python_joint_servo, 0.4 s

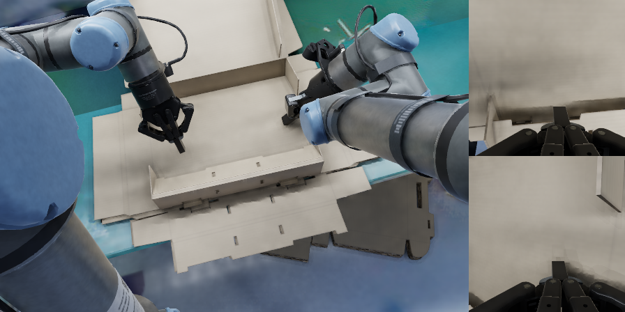R joints -63 -124 -106 -29 124 5, 556 -4 27, -11 58 -81, 38 -73 -57, 0. L joints -75 -108 -108 -87 77 -6, 431 219 72, -44 -35 -82, 44 -89 15, 0. Camera 84 -15 752, 44 15 -89, 16 -98 -8
right.servo_j([-1.101, -2.162, -1.842, -0.507, 2.169, 0.089])
right.gripper.move(0.000)
left.servo_j([-1.312, -1.881, -1.877, -1.516, 1.344, -0.101])
left.gripper.move(0.000)

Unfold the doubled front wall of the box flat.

right.servo_j([-1.101, -2.164, -1.842, -0.505, 2.169, 0.089])
left.servo_j([-1.317, -1.901, -1.947, -1.448, 1.342, -0.105])
